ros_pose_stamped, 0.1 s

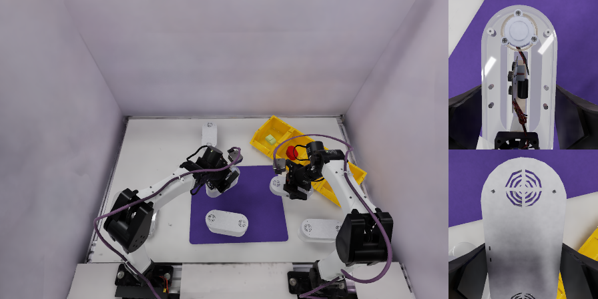R 311 -228 130, 6 49 -87, 99 -17 -2, 70. L 354 38 98, 40 -49 -78, -77 -64 1, 69. Camera -83 6 989, 55 3 -84, 4 -100 -1
right_pose: {position: {x: 0.3115, y: -0.2277, z: 0.1304}, orientation: {x: -0.741, y: -0.623, z: -0.187, w: 0.171}}
right_gripper: {position: 0.0701}
left_pose: {position: {x: 0.3544, y: 0.0384, z: 0.0978}, orientation: {x: 0.854, y: -0.401, z: 0.300, w: 0.144}}
left_gripper: {position: 0.0689}

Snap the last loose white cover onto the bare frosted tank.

right_pose: {position: {x: 0.3116, y: -0.2277, z: 0.1304}, orientation: {x: -0.741, y: -0.623, z: -0.187, w: 0.171}}
right_gripper: {position: 0.0298}
left_pose: {position: {x: 0.3437, y: 0.0044, z: 0.1265}, orientation: {x: 0.772, y: -0.517, z: 0.306, w: 0.208}}
left_gripper: {position: 0.0276}
